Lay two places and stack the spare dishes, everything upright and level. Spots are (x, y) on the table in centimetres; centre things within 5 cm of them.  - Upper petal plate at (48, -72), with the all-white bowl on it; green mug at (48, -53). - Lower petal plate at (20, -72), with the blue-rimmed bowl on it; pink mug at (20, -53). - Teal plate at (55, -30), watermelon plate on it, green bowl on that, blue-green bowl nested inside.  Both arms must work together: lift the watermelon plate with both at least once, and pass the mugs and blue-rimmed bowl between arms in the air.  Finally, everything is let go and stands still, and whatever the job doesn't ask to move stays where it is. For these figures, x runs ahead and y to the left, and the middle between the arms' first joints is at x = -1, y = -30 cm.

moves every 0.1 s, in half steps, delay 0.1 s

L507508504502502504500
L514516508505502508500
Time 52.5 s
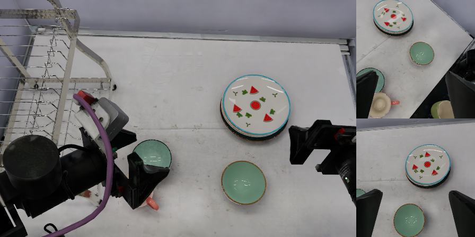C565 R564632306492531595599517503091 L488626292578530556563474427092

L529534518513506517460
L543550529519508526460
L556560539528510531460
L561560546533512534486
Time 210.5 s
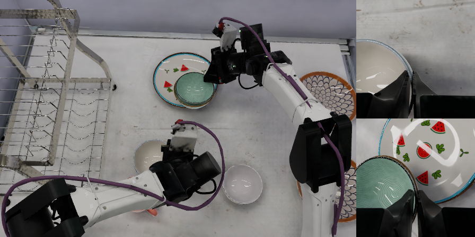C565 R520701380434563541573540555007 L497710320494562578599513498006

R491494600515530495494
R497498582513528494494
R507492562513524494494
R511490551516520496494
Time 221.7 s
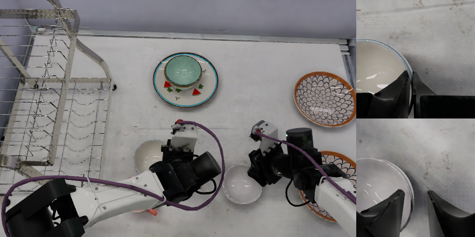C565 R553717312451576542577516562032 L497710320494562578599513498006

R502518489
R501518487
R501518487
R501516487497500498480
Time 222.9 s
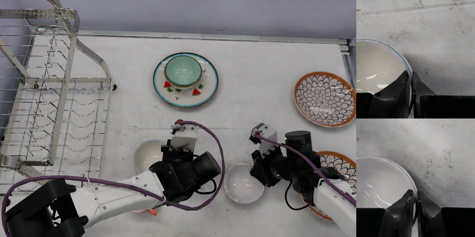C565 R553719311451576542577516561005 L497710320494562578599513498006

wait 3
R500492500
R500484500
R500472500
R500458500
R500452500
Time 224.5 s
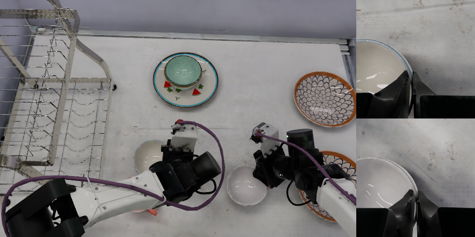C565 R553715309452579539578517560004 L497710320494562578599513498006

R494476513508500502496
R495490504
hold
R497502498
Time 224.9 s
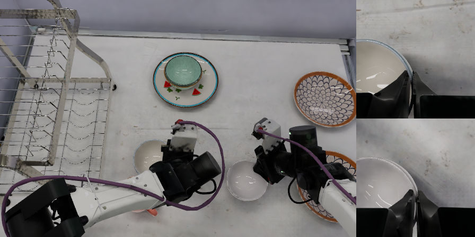C565 R553712311452577542578515561004 L497710320494562578599513498006

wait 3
R510498506497504501496
R521496515497508501496
R546488532499516502496
R564482548499524502496
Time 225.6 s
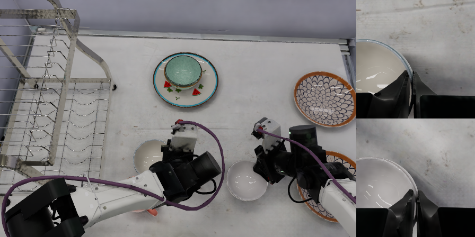C565 R554711312452577543578515560004 L497710320494562578599513498006

R562484544499522502496
R562482544497520501496
R561484542497520501496
R570484547497522501496
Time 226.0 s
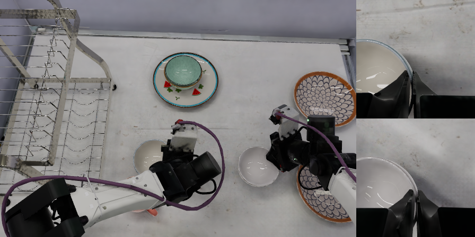C565 R563707320459577549586515549004 L497710320494562578599513498006

R554490535498516499496
R554490535498516499496
R557490537497518501496
R574486547497524501496
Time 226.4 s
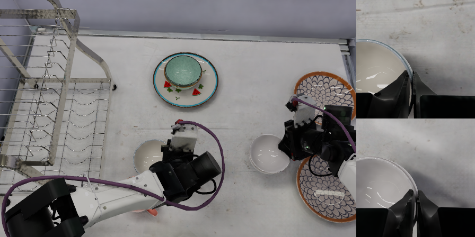C565 R572704326464576553591515539004 L497710320494562578599513498006

R563490538498520499496
R562488537498520499496
R560490536496522500496
R574488547496528500496
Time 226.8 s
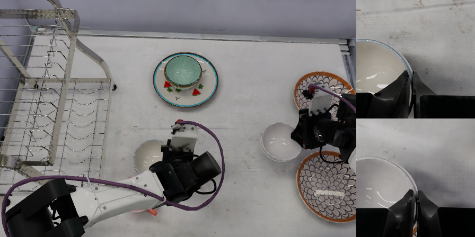C565 R581702333469576557594515530004 L497710320494562578599513498006

R566492538496524500496
R567494536497524498496
R567494536496524500496
R578490545496528500496
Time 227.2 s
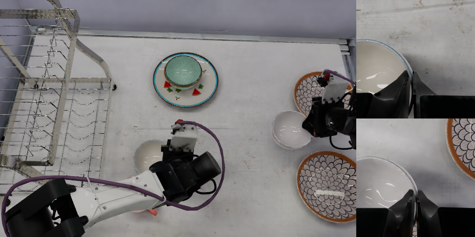C565 R589699340475576560597515521004 L497710320494562578599513498006

R567494536497526501496
R570496535496526500496
R570498535496528500496
R583494548496530500496
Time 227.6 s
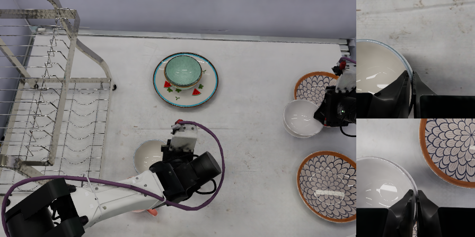C565 R598697346482577561598515510004 L497710320494562578599513498006

R572498536498526499496
R574504533497528498496
R573510535496530500496
R584510546498534499496
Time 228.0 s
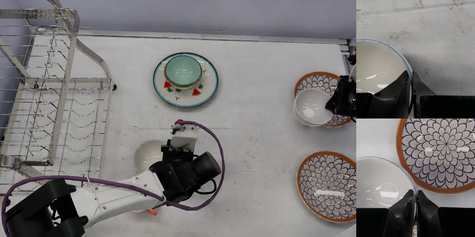C565 R607696353489577563599515499004 L497710320494562578599513498006

R594522550498538499496
R594534545498540499496
R590538548499540497496
R581546547502538497496
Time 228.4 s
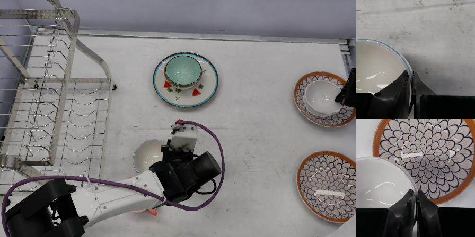C565 R618699359498579561597516484004 L497710320494562578599513498006

R575548543503534495496
R567544536506530494496
R557528530507524492496
R548522525509518494496
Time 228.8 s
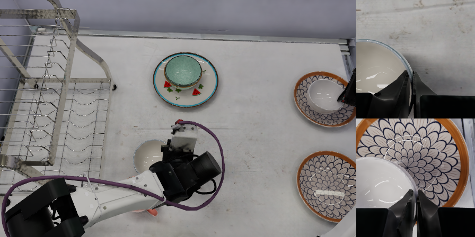C565 R624708364505581559595515471004 L497710320494562578599513498006

R541516520509514494496
R538520518509512494496
R536524515506510494496
R533528508506510494496
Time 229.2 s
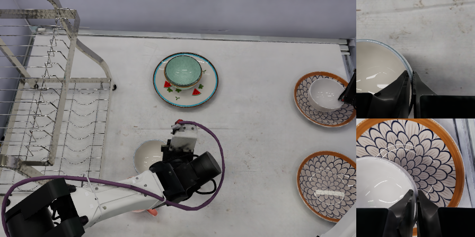C565 R627710366508580560593515468004 L497710320494562578599513498006

R530526504503508495496
R528528500503508495496
R524532498502508497496
R524538496501508498496
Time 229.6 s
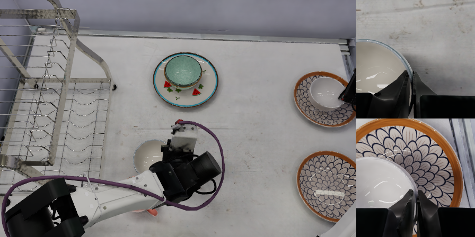C565 R628711368510578562593514467004 L497710320494562578599513498006

R522536495499508497496
R523530493499508497496
R522524495499506497496
R520520494499506497496
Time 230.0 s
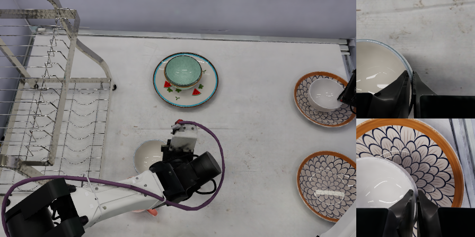C565 R628713368510578561593514467004 L497710320494562578599513498006

R520522494499506497496
R520522494499506497496
R519520493499506497496
R513514494
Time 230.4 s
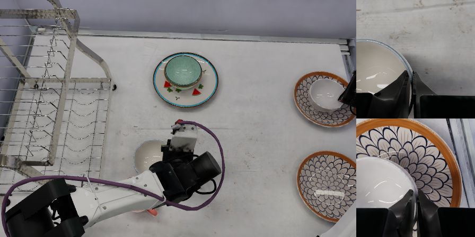C565 R629715367511578561593514466004 L497710320494562578599513498006

R508506498
R501498503
R500496504
R496496502
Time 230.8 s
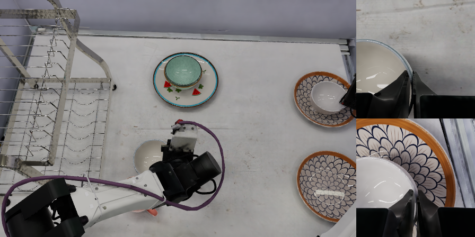C565 R631716367513578561592513464004 L497710320494562578599513498006

R496498500
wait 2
R499500502500500500528 L504498498500504500495
R501500503503500499528 L508496495500510500495
R502500501501500498524 L516492489499522502495
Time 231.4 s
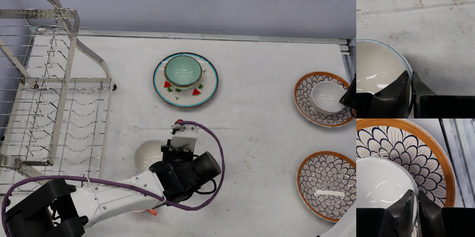C565 R631716367513578561592513464018 L497710320494562578599513498006

L524486487498534499495
R498498492 L536476480498546499495
R499490490 L547464480499556495495
R502466489 L555462479500562493495
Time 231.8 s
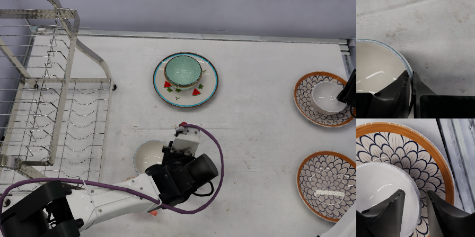C565 R632715368514576563592513464031 L498711317502564577597516484006

R502442489 L557466479500564493495
R497414486496496500500 L555472479499566495495
R490392482497492501500 L556474480499566495495
R465398465496484500512 L555474482500566493495
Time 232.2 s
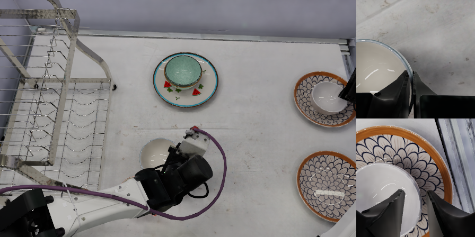C565 R632711369514577562592513464031 L503708314522566572589516458006

R441408450494474499512 L551472484501564491495
R439432449492474498510 L543474491502550489495
R426458444489468498500 L541472494502544489495
R409486438485462498500 L542470493503542488495
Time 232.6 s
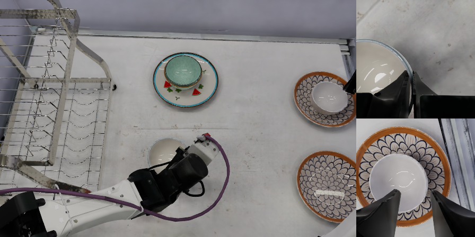C565 R628697366511575565594513469043 L507708311538569561575515436006

R395504430479456499500 L543470491501544487495
R418502443484464500500 L538468495504534486495
R420490447488464497500 L542464493504534486495
R420486442490462497500 L548460487504536486495
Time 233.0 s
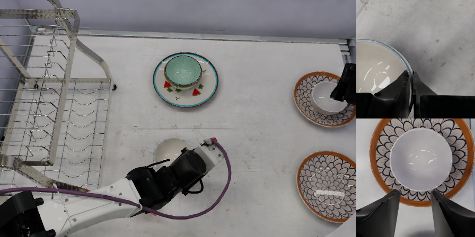C565 R617697360502579562598512482043 L510708308547571553564514424006

R408490432488458497500 L554458481503542483495
R422490444489464498500 L549456488503534483495
R421490445489464498500 L554452484503536483495
R420494442488462497500 L561446481504538481495
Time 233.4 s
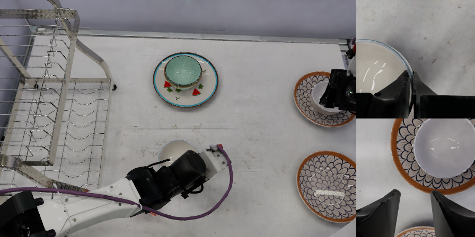C565 R607695354494580560599510496043 L512709305553572544552513416006

R409498431485458498500 L568442476504542481495
R424496440487464499500 L562444482504534481495
R423494437488464497500 L562448479503536483495
R423496435488464497500 L560454473499540486495
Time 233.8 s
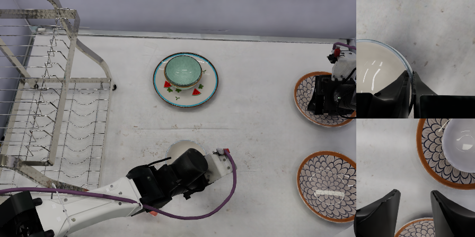C565 R596693349487581557599509510043 L516706303560571537542512410006

R409500426485458498500 L564456468499544486495
R426498437487466499500 L558460474499538486495
R429496436487466499500 L555466475500538488495
R428500433485464498500 L550470474499540490495
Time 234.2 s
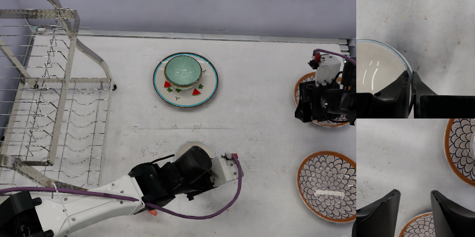C565 R585692344480583553597509523043 L520703300565571528529510405006

R414502425483460497500 L553468474497546489495
R428502433485464498500 L548466478498538487495
R430500430485466498500 L547466477498540487495
R433500429485464498500 L545468476498542487495
